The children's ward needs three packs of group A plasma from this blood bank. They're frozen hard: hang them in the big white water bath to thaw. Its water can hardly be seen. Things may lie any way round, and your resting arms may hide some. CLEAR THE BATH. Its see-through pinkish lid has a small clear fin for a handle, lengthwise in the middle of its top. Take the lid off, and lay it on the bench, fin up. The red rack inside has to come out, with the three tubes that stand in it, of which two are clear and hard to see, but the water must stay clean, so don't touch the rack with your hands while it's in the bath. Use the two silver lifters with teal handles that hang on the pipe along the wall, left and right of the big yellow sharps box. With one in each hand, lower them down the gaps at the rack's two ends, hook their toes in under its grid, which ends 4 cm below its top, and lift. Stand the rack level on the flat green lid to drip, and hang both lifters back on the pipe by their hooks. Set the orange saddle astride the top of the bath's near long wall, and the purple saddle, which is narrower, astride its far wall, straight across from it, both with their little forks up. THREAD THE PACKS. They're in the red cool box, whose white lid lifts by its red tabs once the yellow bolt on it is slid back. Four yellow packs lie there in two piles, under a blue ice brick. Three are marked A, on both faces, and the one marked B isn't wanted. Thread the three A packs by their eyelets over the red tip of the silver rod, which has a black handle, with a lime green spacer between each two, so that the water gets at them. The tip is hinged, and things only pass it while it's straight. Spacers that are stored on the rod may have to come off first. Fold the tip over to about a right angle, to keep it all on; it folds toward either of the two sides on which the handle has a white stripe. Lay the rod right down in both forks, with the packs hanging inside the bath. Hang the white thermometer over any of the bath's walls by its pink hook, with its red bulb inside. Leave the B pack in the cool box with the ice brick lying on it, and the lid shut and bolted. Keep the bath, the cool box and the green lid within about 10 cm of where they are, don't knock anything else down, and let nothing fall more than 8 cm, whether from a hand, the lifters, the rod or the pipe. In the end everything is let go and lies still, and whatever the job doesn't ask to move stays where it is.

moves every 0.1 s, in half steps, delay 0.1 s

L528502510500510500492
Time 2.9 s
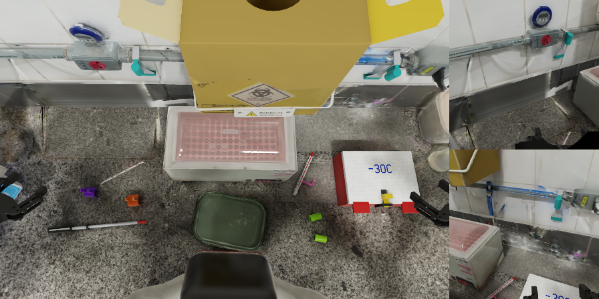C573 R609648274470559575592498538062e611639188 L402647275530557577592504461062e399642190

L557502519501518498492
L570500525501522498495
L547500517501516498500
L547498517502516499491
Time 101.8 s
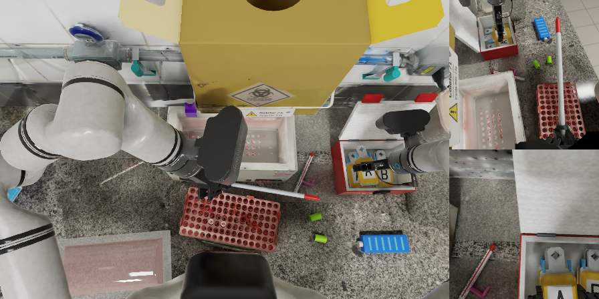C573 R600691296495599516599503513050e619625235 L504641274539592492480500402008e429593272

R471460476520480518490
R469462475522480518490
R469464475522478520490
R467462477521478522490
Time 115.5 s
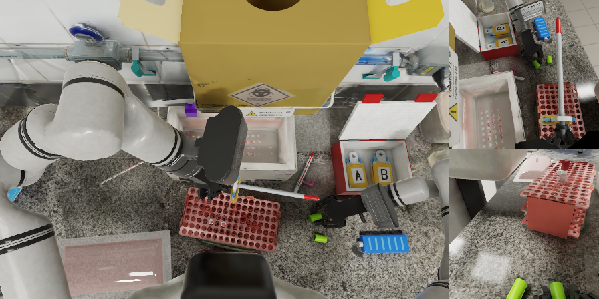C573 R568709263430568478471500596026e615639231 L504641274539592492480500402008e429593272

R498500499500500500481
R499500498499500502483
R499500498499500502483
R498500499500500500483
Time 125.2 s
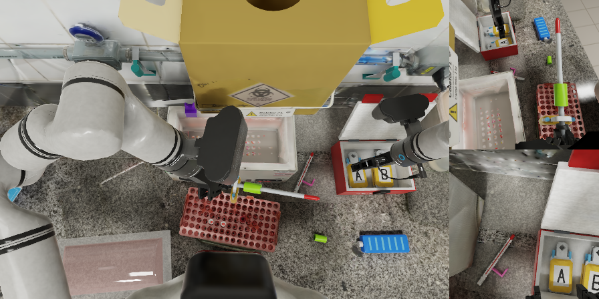C573 R595681294496600505598503519055e616588241 L504641274539592492480500402008e429593272

R519528505495508497500
R514522504497506497500
R512516503499504498500e502522509
R509512504498504499500e502520507
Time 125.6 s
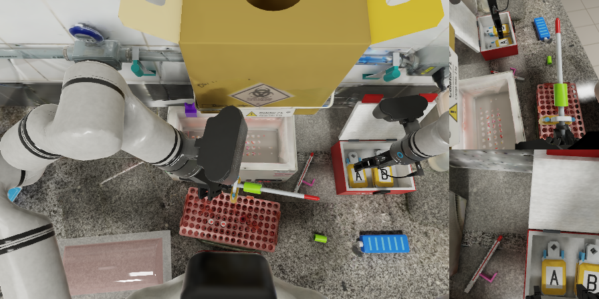C573 R599686295498600502599501514055e616592244 L504641274539592492480500402008e429593272

R508514500
R506512502498504499500
R506510502
R506508502499502498500
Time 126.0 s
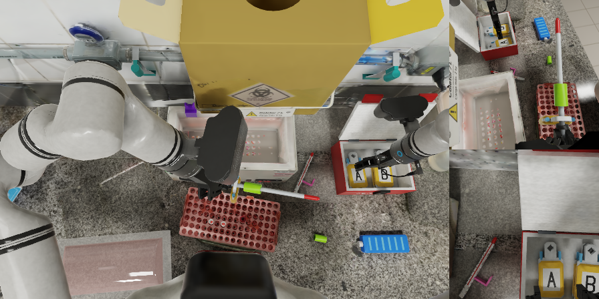C573 R601688295499600501599501511055e616595245 L504641274539592492480500402008e429593272

R505508503
R503506503498502499500
R501502502
hold
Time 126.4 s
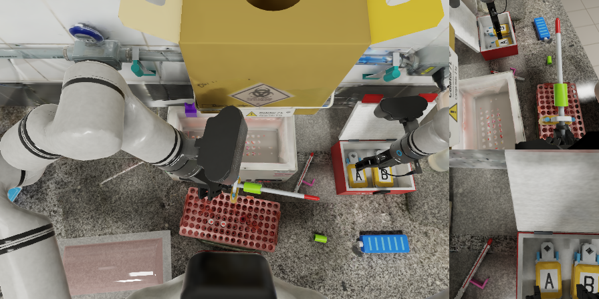C573 R602690295500600499600500509055e615596246 L504641274539592492480500402008e429593272

hold
hold
R502530501
R506560500500502500500
R507566496
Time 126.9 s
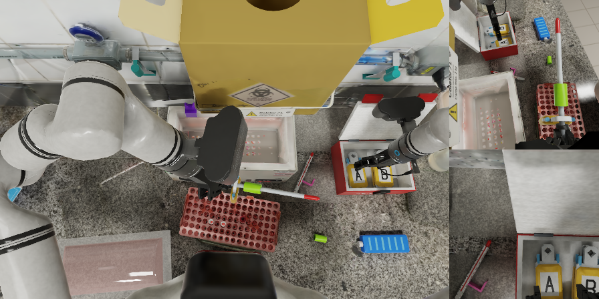C573 R603694296500600500600500509055e615598247 L504641274539592492480500402008e429593272

R499556498
R490552497
R490542497
R494530498
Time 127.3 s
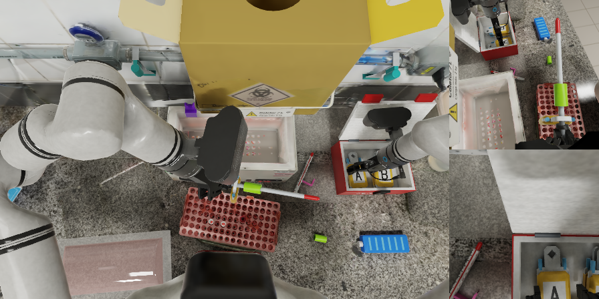C573 R602705295500600499600500509055e615604248 L504641274539592492480500402008e429593272

R500520500
R501514498
R500508500500502500460
R500502500500502500460
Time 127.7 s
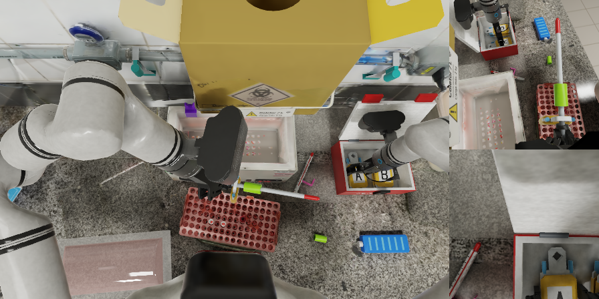C573 R602708295500600499600500509053e615606248 L504641274539592492480500402008e429593272

R502502501502500501460
R502502501502500501460
R502502501500500500460
R501464502
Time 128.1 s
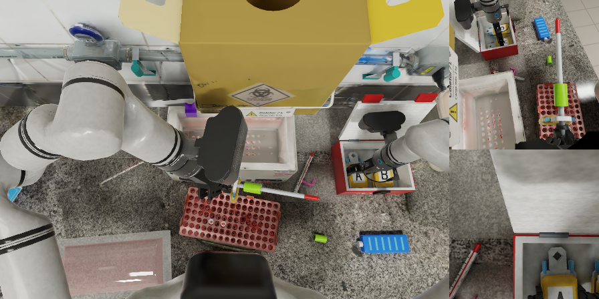C573 R602709295499600500600501508050e615606248 L504641274539592492480500402008e429593272

R503428503
R503408511
R502412509504498501490e504464486
R482430506513488507490e516472463
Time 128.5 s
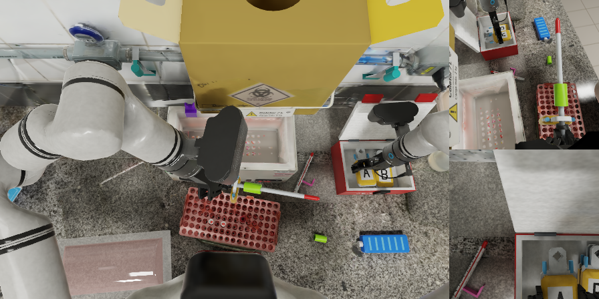C573 R602695296499600500600501509050e616600246 L504641274539592492480500402008e429593272

R470450496519482515490
R470458490522480518490
R469460492524480519490
R468462487522480520490
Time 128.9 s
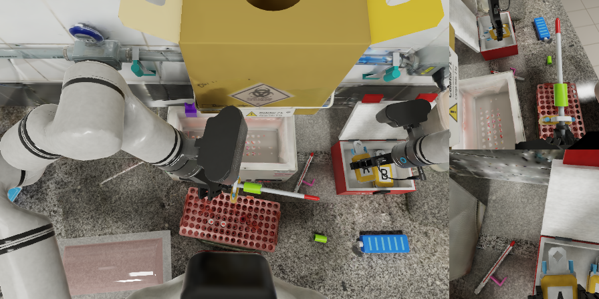C573 R594684296486598513596510525050e620594235 L504641274539592492480500402008e429593272

R469462484522480520490
R470462480522480520490
R471462476522480520490
R470464473520480520490
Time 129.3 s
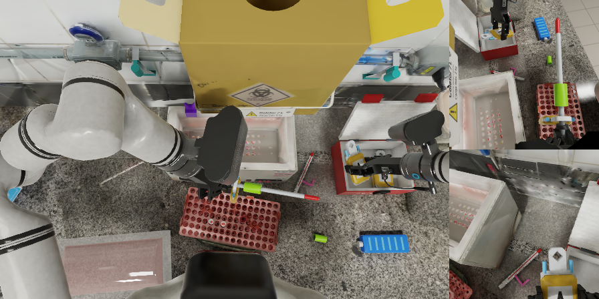C573 R586676293468591525588518545050e623591221 L504641274539592492480500402008e429593272

R469466469520480520490
R467464467522480520490
R468466465519480522490
R469468463519480524490e506552448
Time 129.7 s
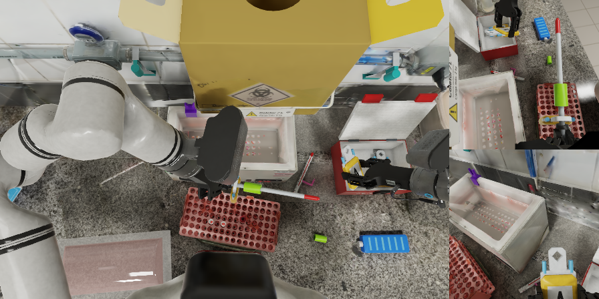C573 R579667288451581533575520563050e624592208 L504641274539592492480500402008e429593272

R466464466521480524490e503558451
R466464464521480522490
R466462466521478522490
R466462466521478524490
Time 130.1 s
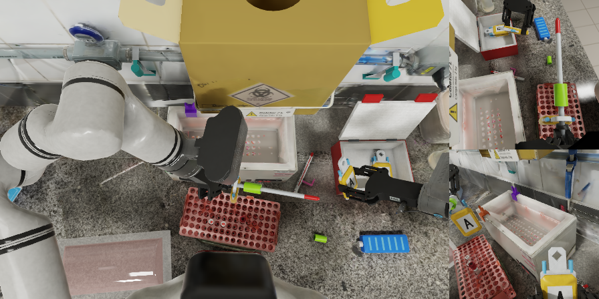C573 R572660281433566534559519578050e624603199 L504641274539592492480500402008e429593272

R464458466521478522490
R464458464521478522490
R466458464523476523490
R466458464523476523490
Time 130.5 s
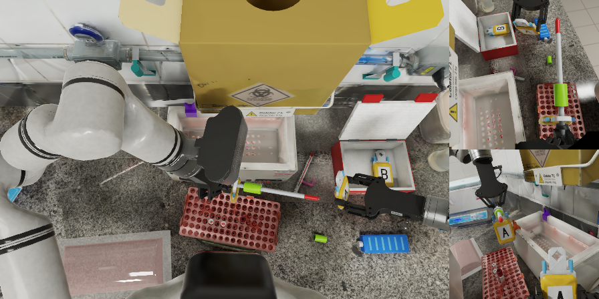C573 R565652273419549531542514590050e623612196 L504641274539592492480500402008e429593272

R464456466523476523490
R464458464523476523490
R466458464523476523490
R480474480513486514490
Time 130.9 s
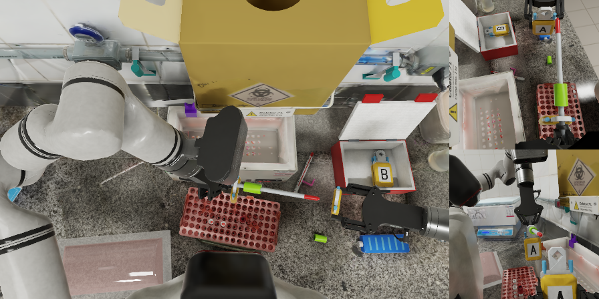C573 R558643265407531522524503597050e622620196 L504641274539592492480500402008e429593272

R493490494
hold
hold
R478488505503500505490
R457480507506500510490
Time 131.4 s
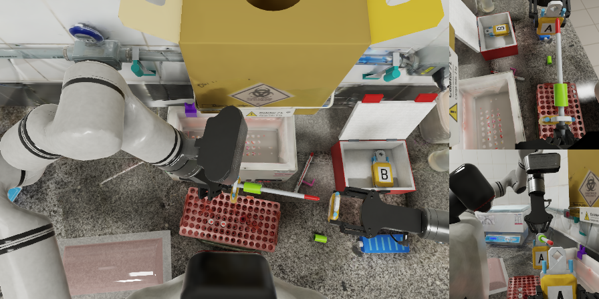C573 R555641264405526519520500598050e622623197 L504641274539592492480500402008e429593272

R457490507504500507490
R465504507
R458512510
R449514511
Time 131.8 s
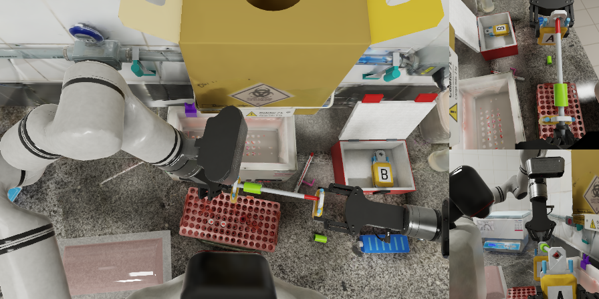C573 R547640265404522520520499598050e621627197 L504641274539592492480500402008e429593272

R441514511
R434514514
R439514513
R449512511
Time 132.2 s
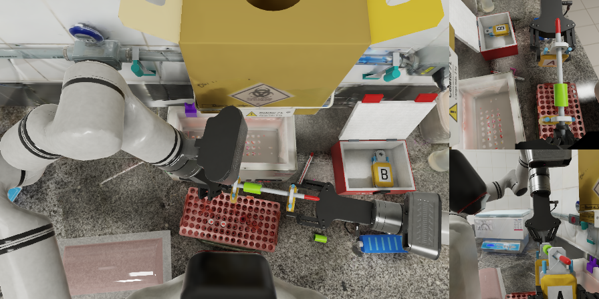C573 R535644268405522520520499598050e620630199 L504641274539592492480500402008e429593272

R460508510e493524517
R476502504e495518511
R481502503
R478504505
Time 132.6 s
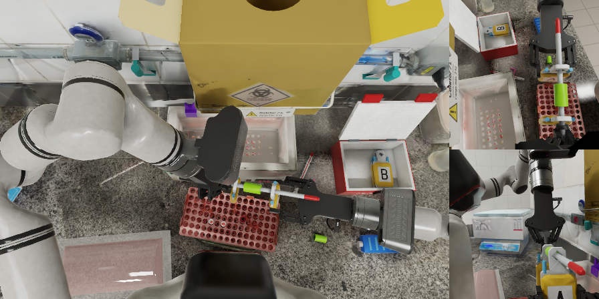C573 R528646269404522520520499598050e619634202 L504641274539592492480500402008e429593272

R478504505
R482502504
R485502502
R487502501
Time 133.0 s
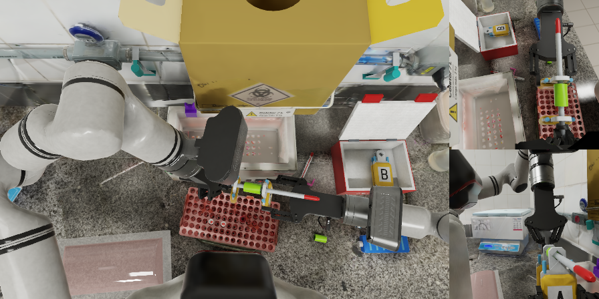C573 R524647270404522520520499598050e619635203 L504641274539592492480500402008e429593272

R489502501
R489500501
R487500501
R489500501
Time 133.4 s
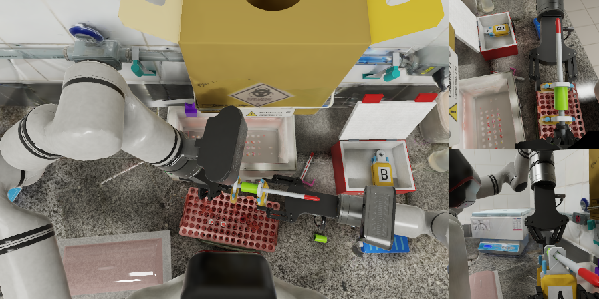C573 R522647270404522520520499598050e618636204 L504641274539592492480500402008e429593272

R496500501
hold
hold
hold
R498498499500500500514
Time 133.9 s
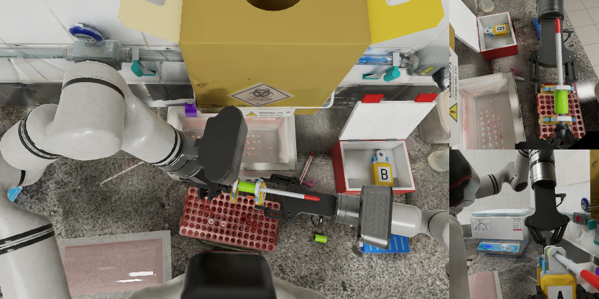C573 R521647271404522520520499598050e618637205 L504641274539592492480500402008e429593272

R498498499500500500511
R500500500500500500509
hold
hold
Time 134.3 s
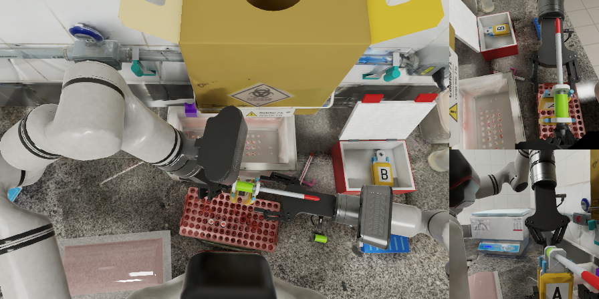C573 R521647271404522520520499598059e618636205 L504641274539592492480500402008e429593272

hold
R529494493
R557486488
R541492492
